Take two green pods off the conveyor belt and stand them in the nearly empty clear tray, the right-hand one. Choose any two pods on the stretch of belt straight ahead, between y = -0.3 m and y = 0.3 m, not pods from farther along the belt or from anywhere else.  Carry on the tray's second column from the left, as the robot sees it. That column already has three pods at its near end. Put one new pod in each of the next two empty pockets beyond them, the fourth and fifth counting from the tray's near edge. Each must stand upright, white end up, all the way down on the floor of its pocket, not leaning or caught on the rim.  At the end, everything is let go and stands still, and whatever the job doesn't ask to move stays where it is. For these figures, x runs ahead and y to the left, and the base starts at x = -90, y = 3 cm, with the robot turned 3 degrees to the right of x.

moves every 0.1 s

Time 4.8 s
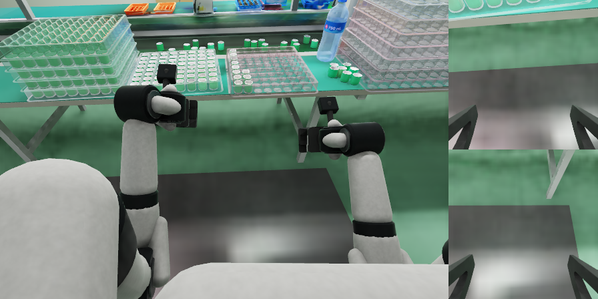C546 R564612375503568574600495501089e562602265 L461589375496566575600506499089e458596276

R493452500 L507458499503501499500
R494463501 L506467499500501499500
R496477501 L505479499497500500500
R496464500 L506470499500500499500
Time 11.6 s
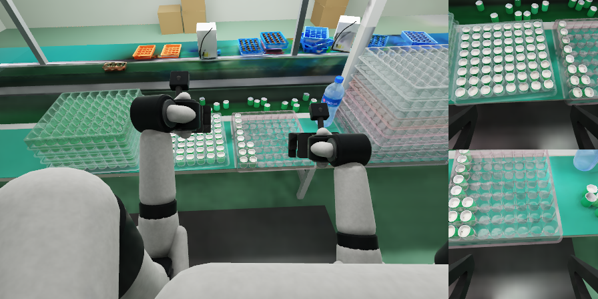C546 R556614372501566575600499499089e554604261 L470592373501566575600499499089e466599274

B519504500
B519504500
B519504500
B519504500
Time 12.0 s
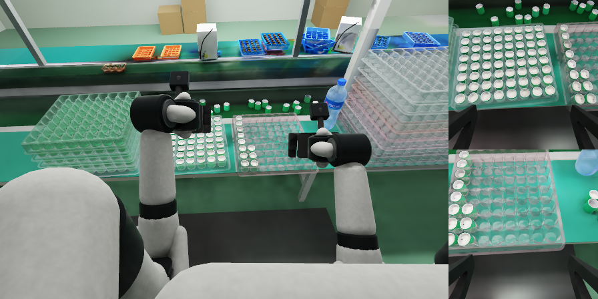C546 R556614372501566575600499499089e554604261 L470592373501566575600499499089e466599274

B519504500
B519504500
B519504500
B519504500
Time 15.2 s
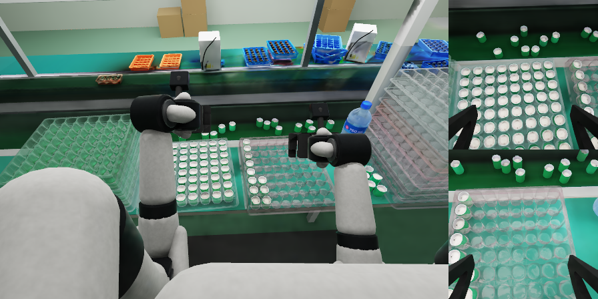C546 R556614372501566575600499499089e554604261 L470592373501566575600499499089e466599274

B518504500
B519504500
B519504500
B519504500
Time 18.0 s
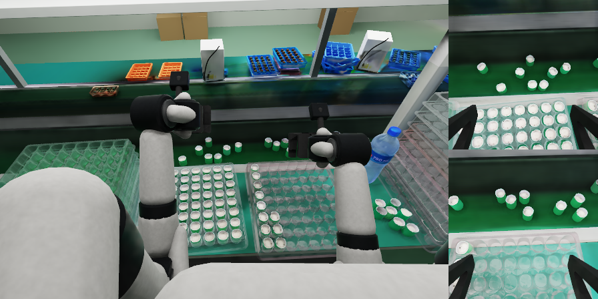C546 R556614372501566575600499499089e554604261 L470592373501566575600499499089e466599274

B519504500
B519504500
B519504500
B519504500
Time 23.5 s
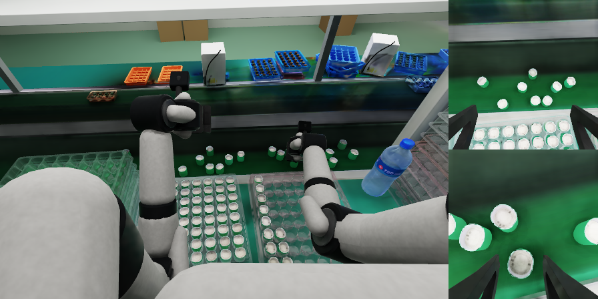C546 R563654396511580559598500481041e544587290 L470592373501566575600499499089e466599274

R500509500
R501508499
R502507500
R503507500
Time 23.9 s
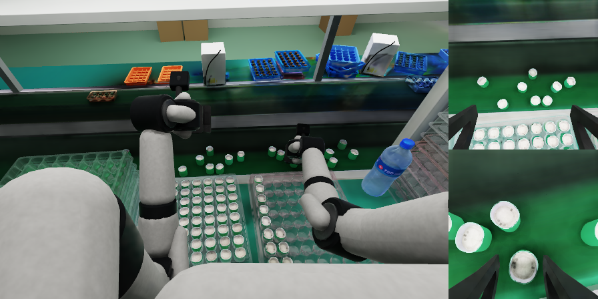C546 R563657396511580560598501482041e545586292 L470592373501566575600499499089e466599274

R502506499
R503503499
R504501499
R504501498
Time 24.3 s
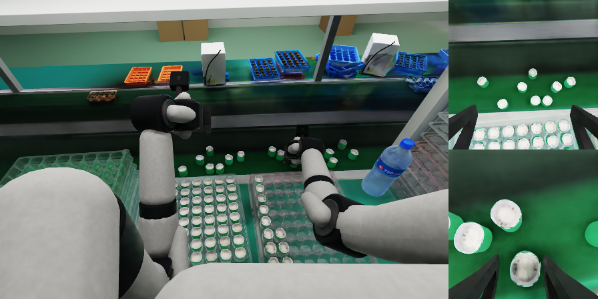C546 R562658397510580560598501482041e545585293 L470592373501566575600499499089e466599274

R504500498
R504501498
R504501498
R503501498
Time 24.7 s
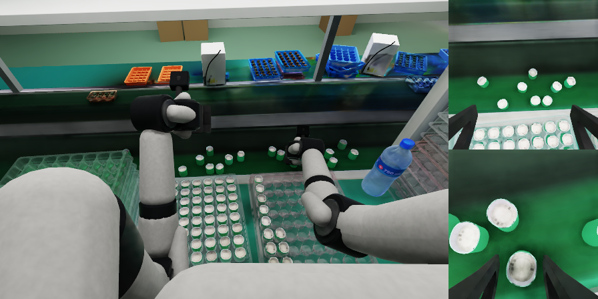C546 R563659396511580559598500481041e545585293 L470592373501566575600499499089e466599274

hold
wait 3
R500499500499500500495
R500498500500500500495
R500499500500500500492
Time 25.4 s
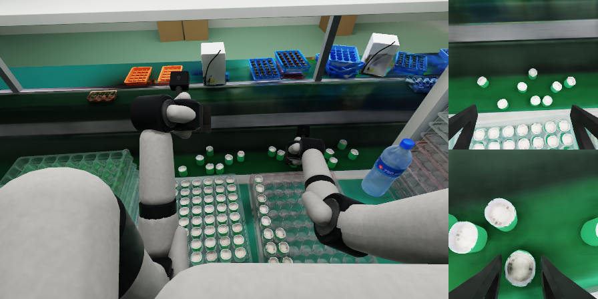C546 R563659396511580559598500481036e545584293 L470592373501566575600499499089e466599274

R499498501500500500492
R499499500500499500492
R499500499499500500492
R499499500500500500492
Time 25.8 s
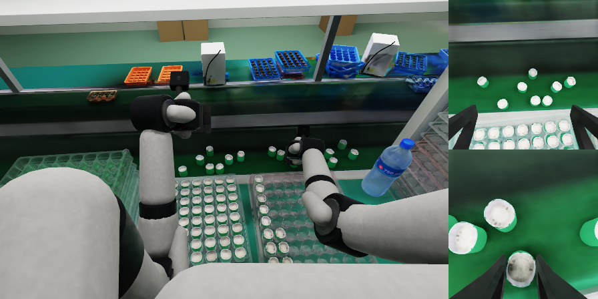C546 R563659396512580559598500481028e545585293 L470592373501566575600499499089e466599274

R499499500500500500495
R499499500500500501495
R500488500500500500506
R499478500
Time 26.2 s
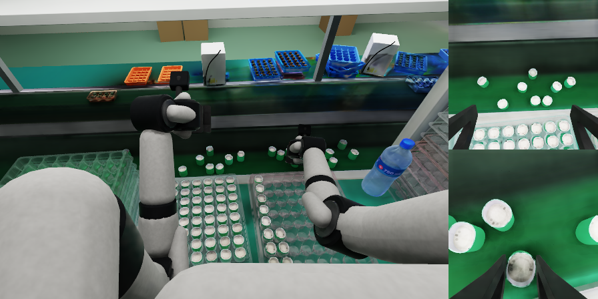C546 R564656396512580558598499480028e545586291 L470592373501566575600499499089e466599274

R496460499501495500500
R493450494500490501500
R492464482501488500500
R494486469500489499500
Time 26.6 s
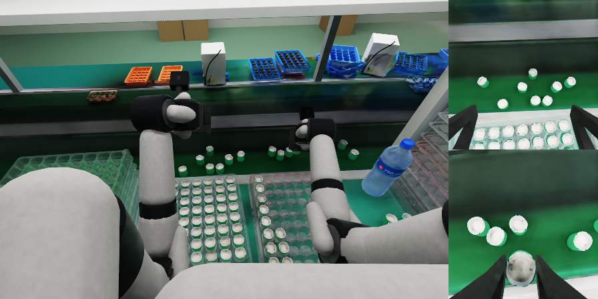C546 R561638395505578562600500492028e546591286 L470592373501566575600499499089e466599274

R489503459497489500500
R489506459497489500500
R487500464500489500500
R485499465500489500500
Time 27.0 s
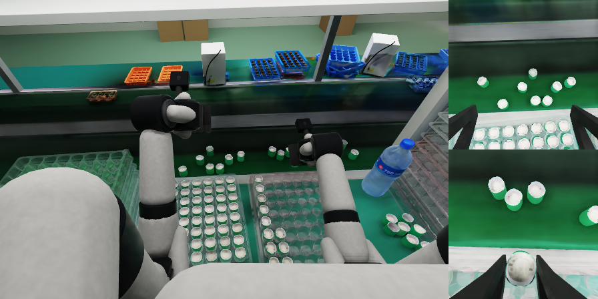C546 R555639379495579561600500509028e554601270 L470592373501566575600499499089e466599274

R491502476499493500500
R491504475499492500500
R486500470500490501500
R483498464500488501500
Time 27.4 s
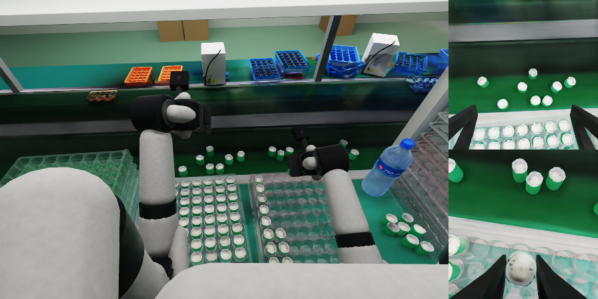C546 R551638369488579560598499521028e559604260 L470592373501566575600499499089e466599274

R490504474498493500500
R491502475499496500500
R486498471
R484499463500497500500
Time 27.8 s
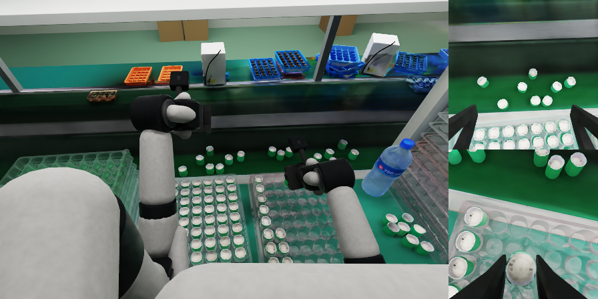C546 R545638358483579559596500527028e562606251 L470592373501566575600499499089e466599274

R491504474
R493501476
R490498472
R485499464
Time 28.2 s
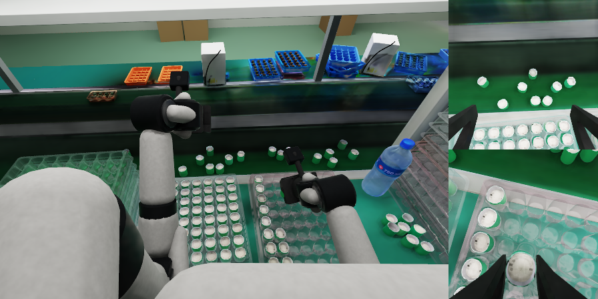C546 R541639347483579559596500528028e561607242 L470592373501566575600499499089e466599274

R493504474
R494502480
R494500481
R491502479
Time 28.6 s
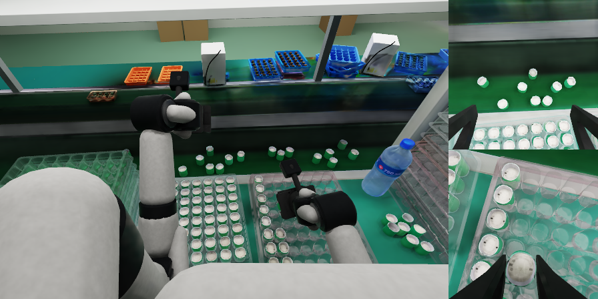C546 R537641338483580557596500528028e560607233 L470592373501566575600499499089e466599274

R494503482
R495500487
R496499491
R497499492e509497496
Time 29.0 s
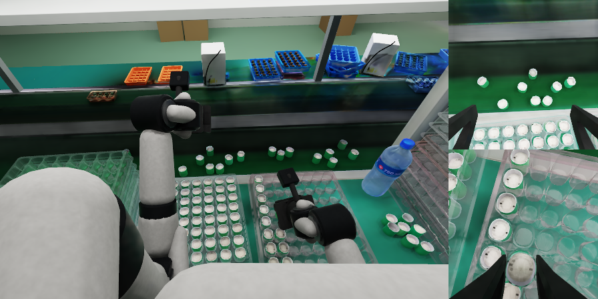C546 R535642333483580557596500528028e559606228 L470592373501566575600499499089e466599274

R499497496e511497499
R500499497
R502499500
R499501497
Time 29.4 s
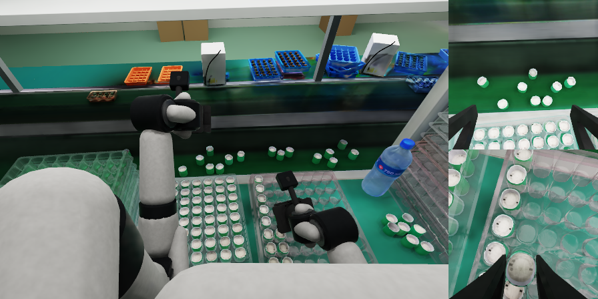C546 R534643331483580558596500528028e562605227 L470592373501566575600499499089e466599274

R499502495
R499501496
hold
R499498501
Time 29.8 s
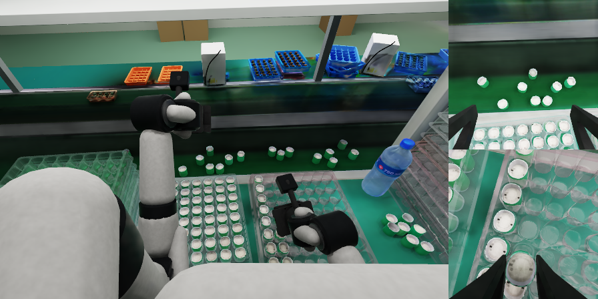C546 R534644330483580557596500528028e562605226 L470592373501566575600499499089e466599274

R499497501
R499498500
hold
R501498500
R501498500
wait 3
R501500502
R501502504
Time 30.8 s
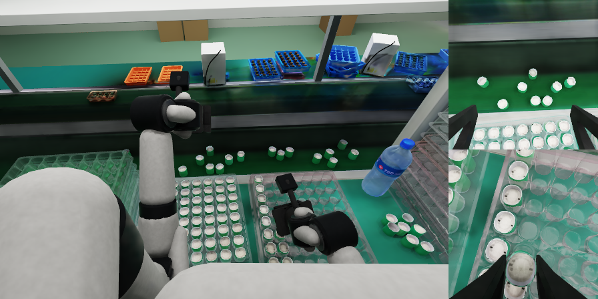C546 R534644330483580558596500528028e562605226 L470592373501566575600499499089e466599274

R501504503
R501506502
R501509502
R501514502
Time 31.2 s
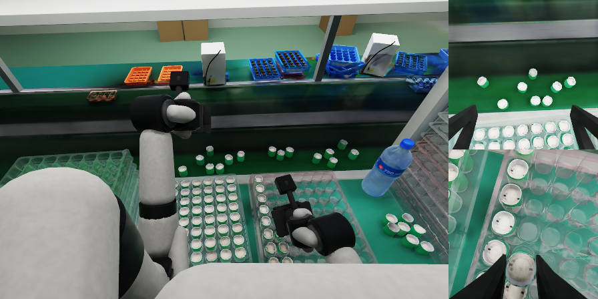C546 R534646331484580558596499528028e562605226 L470592373501566575600499499089e466599274

R501516501
R501515501
R500513500
R500511500
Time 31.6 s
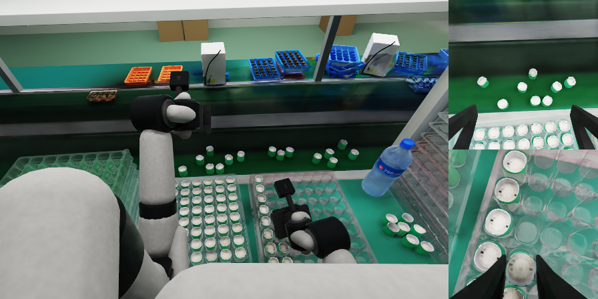C546 R534651331484579559596499528028e562605226 L470592373501566575600499499089e466599274

R500508500
R501508500
R501509500
R500510499
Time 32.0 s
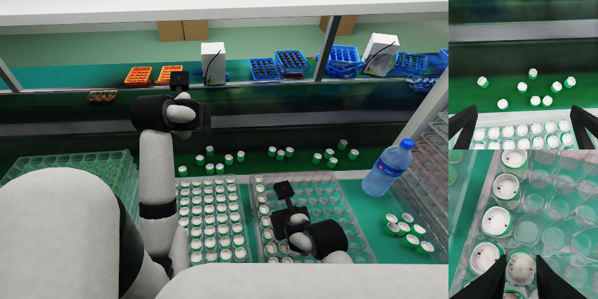C546 R534653332484579559596499528028e562605225 L470592373501566575600499499089e466599274

R500507499
R501504500
R501502500e503499503
R501502500
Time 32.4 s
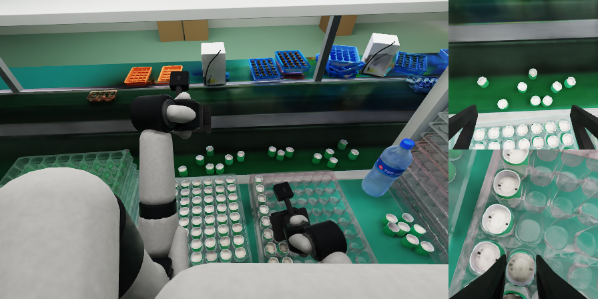C546 R534655331483580558596500528028e562605225 L470592373501566575600499499089e466599274

R501503500
R502502501
hold
hold
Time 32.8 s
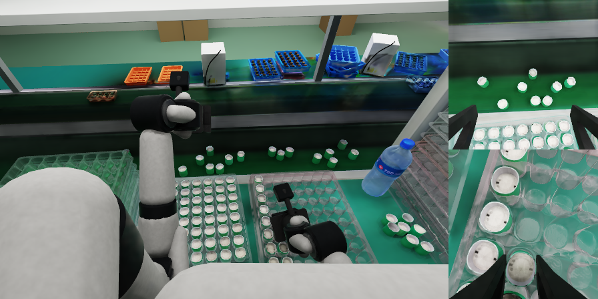C546 R535655331484580558596500528028e562605226 L470592373501566575600499499089e466599274

hold
hold
R500499500499500500514
R500500499499500500506
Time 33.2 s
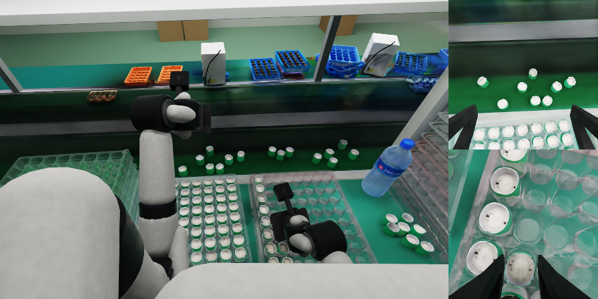C546 R534655331483580558596500528034e562605226 L470592373501566575600499499089e466599274

R500499499
hold
hold
hold
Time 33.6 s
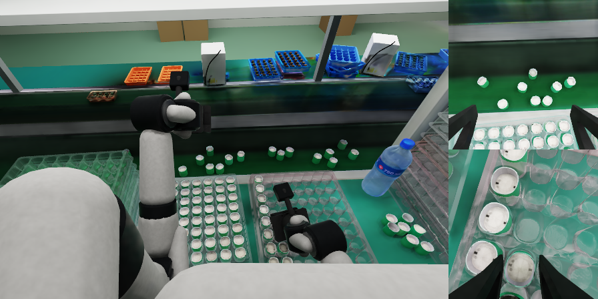C546 R535655331483580558596500528034e562605226 L470592373501566575600499499089e466599274

hold
R499489503
R499479506
R495465519
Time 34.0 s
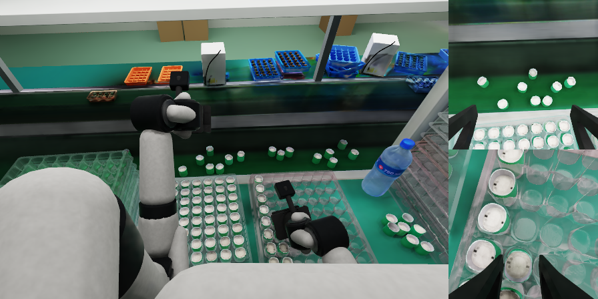C546 R535653331484581556596499528034e563605227 L470592373501566575600499499089e466599274

R489457531
R485468539503500501500
R483484540503501501500
R481498535
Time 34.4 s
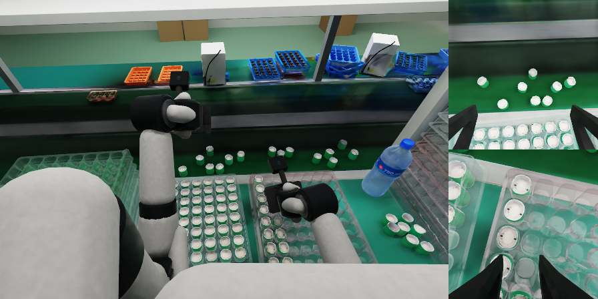C546 R531643345484580558596500527034e559607241 L470592373501566575600499499089e466599274

R487497521
R489494524
R487497530
R482497536
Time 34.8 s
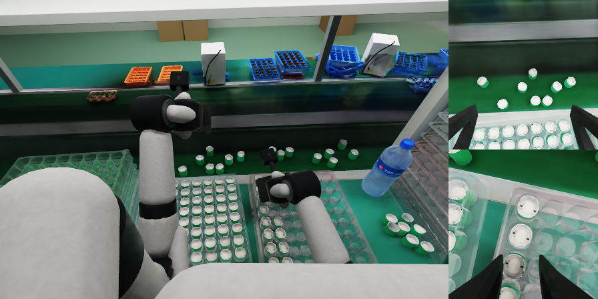C546 R526645355484581556596501527034e554606252 L470592373501566575600499499089e466599274

R488492525
R488493525
R486497529
R483497536
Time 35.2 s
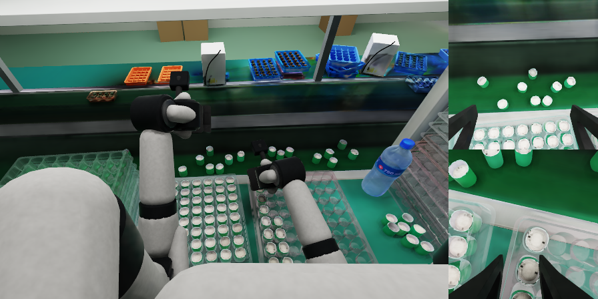C546 R520645365483581556596501527034e549604261 L470592373501566575600499499089e466599274

R490491527
R492493526e484490519
R489498530501501499500e481487524
R483499531
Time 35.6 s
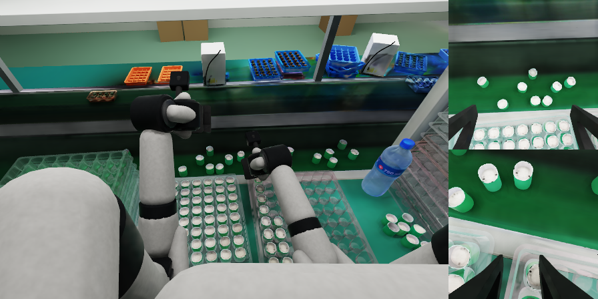C546 R518646374485582556597500526034e544600270 L470592373501566575600499499089e466599274

R486491526
R492496521
R495503517
R495505514
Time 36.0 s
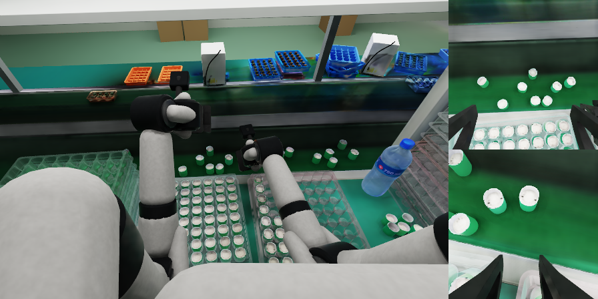C546 R513646382484581557596501526034e541596277 L470592373501566575600499499089e466599274

R495502512
R496498513
R497499511
R497500509
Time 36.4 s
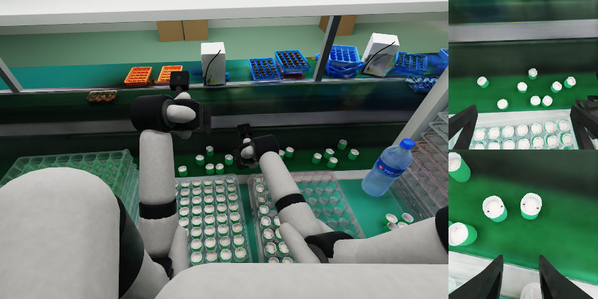C546 R511648386484581557596501526034e539593281 L470592373501566575600499499089e466599274

R497500508501501500500
R498500509
R498499508
R499497506
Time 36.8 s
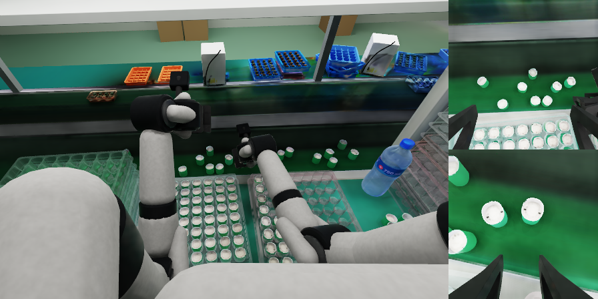C546 R510650388484581557597501526034e538591283 L470592373501566575600499499089e466599274

R500496504
R501497503
R501498502
R501498502
R501497502
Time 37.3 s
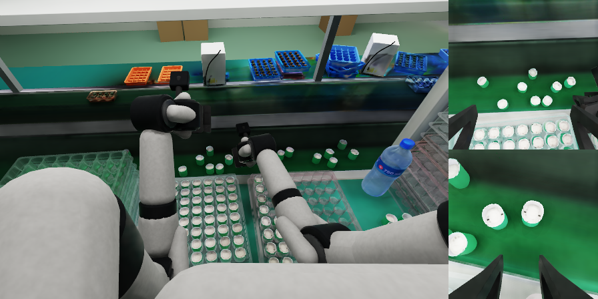C546 R510649389484581557597501525034e538591284 L470592373501566575600499499089e466599274

R501498501
R500498501
R500498501
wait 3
B505501500
B510501500
B515501500
B519501500
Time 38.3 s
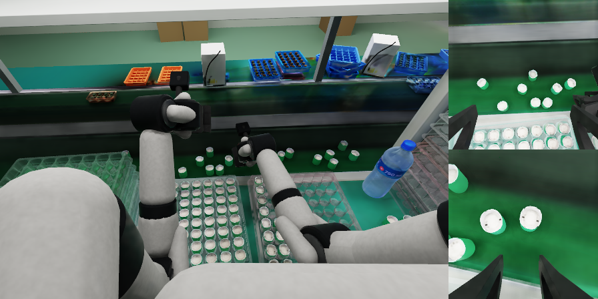C546 R511649389484580557597501525034e537591284 L470592373501566575600499499089e466599274

B520501500
B520501500
B520501500
B519501500
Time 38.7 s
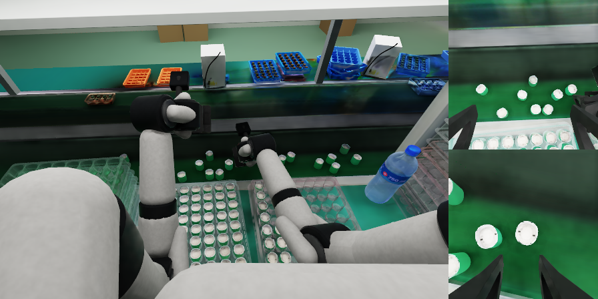C546 R511649389484580557597501525034e537591284 L470592373501566575600499499089e466599274

B519501500
B519501500
B519501500
B519501500
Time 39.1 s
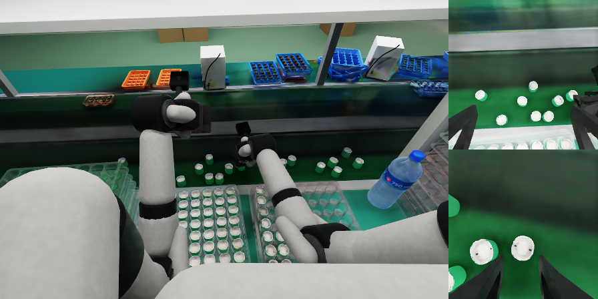C546 R511649389484580557597501525034e537591284 L470592373501566575600499499089e466599274

B515501500
B510500500
hold
hold
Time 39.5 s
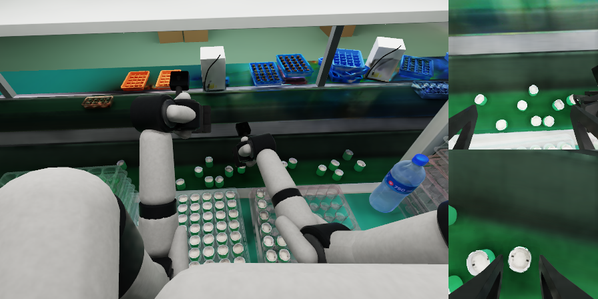C546 R511649389484580558597501525034e537591284 L470592373501566575600499499089e466599274

hold
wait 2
R499508500500500500509
R499514500500500500509
R499515499500500500505
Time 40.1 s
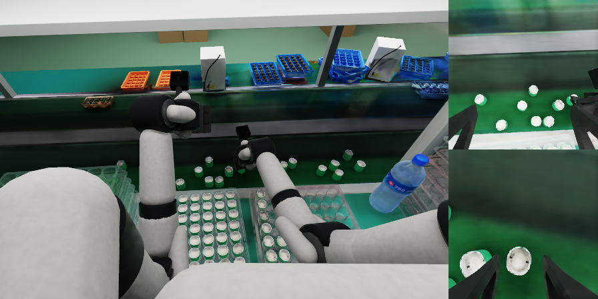C546 R511652389485580557597500525041e537591284 L470592373501566575600499499089e466599274

R498510501
R497506501
R498504501
R498504502
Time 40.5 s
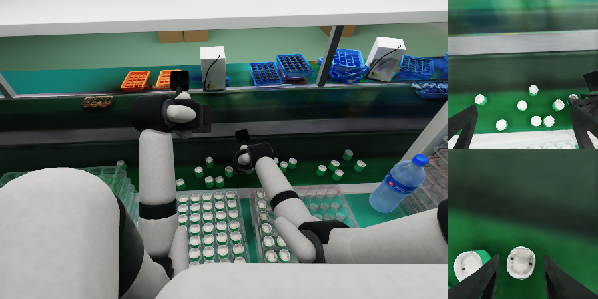C546 R510657389484580558597501526042e537590285 L470592373501566575600499499089e466599274

R499504502
R499504501
R499502502
hold
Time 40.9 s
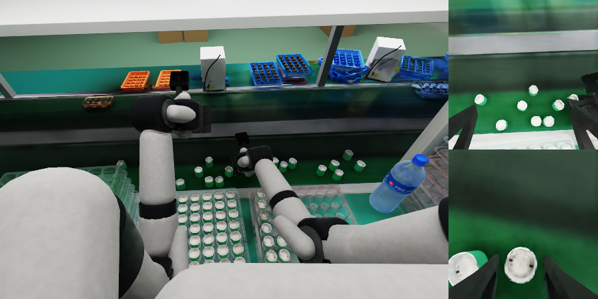C546 R510660389484580557597501525042e537589286 L470592373501566575600499499089e466599274

R499497502
R499496502
R499497501
R500498501
R500498501
R500498501
R500498501
